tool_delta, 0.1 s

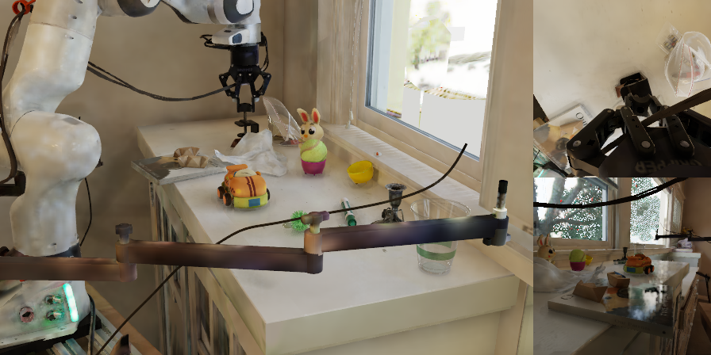R -55 404 1688, 1 100 -2, 100 -1 8, 34. Camera 515, 0 33 94, 100 0 0

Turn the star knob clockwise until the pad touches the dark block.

R495496500501502519499
